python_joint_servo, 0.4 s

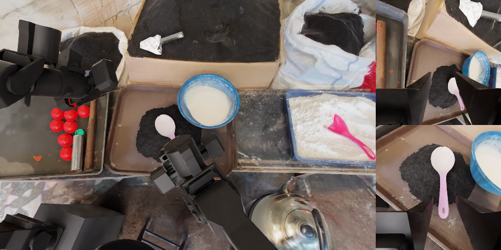R joints 50 103 65 -12 7 -5, 310 29 71, 49 40 -78, 75 -64 14, 36. L joints 0 91 72 -40 17 -34, 396 261 155, 50 -29 -81, 35 -79 50, 40. Camera 176 -31 628, 36 11 -92, 29 -96 0
right.servo_j([0.872, 1.806, 1.128, -0.217, 0.123, -0.082])
right.gripper.move(0.036)
left.servo_j([0.003, 1.584, 1.265, -0.699, 0.296, -0.587])
left.gripper.move(0.040)

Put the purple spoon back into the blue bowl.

right.servo_j([0.874, 1.819, 1.151, -0.230, 0.124, -0.080])
left.gripper.move(0.041)
